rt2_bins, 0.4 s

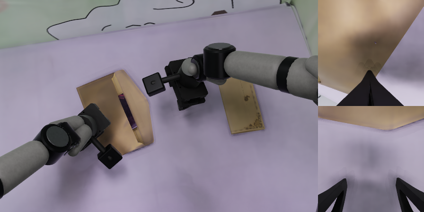R 450 -44 46, -6 24 -97, 99 17 -1, 65. L 413 173 21, 35 -15 -92, -46 83 -31, 0. Camera 24 71 1092, 36 -6 -93, -16 -99 0

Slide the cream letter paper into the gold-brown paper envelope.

0 125 86 130 115 126 121 53 128 128 128 128 128 128 255
